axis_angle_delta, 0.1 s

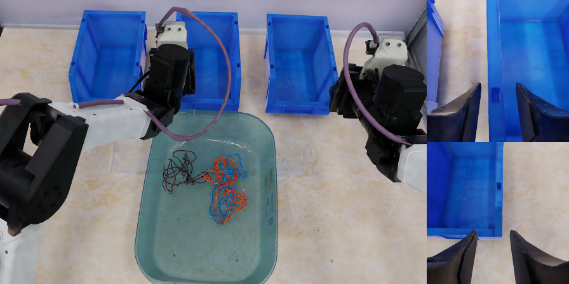R 452 -284 146, 93 2 -36, 0 -100 -6, 40. L 548 67 77, 93 -5 -36, -4 -100 4, 40. Camera -3 4 725, 49 -3 -87, 0 -100 3

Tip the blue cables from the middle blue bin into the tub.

right position: 0.0 0.0 0.0; gripper: 4.0
left position: -3.9 0.3 2.6; rotation: 0.86 0.31 -0.40 0.4; gripper: 4.0
